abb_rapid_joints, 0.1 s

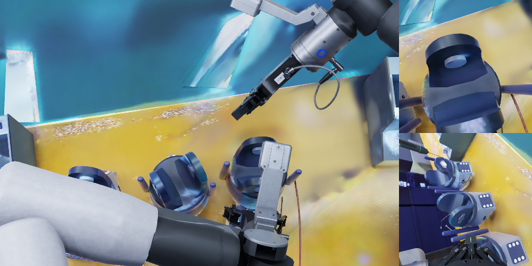R joints 89 33 -109 -63 89 58 62, 425 -34 213, -36 72 -59, 49 -39 -78, 0. L joints -81 10 115 -118 -138 -10 74, 271 -45 84, 35 -12 -93, -34 -94 -1, 70. Camera 181 73 1004, 27 -4 -96, -16 -99 0
T_ROB_R: MoveAbsJ [89.1,33.0,-109.5,-63.3,89.3,58.0,61.7], vmax, fine, tool0;
T_ROB_R: g_MoveTo 0.0;
T_ROB_L: MoveAbsJ [-80.8,9.7,114.7,-117.9,-138.3,-9.6,73.9], vmax, fine, tool0;
T_ROB_L: g_MoveTo 69.7;

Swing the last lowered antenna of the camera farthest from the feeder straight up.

T_ROB_R: MoveAbsJ [89.8,32.2,-110.4,-60.7,87.4,57.7,64.9], vmax, fine, tool0;
T_ROB_L: MoveAbsJ [-84.5,12.1,112.4,-122.1,-141.1,-5.2,74.1], vmax, fine, tool0;
T_ROB_L: g_MoveTo 70.4;
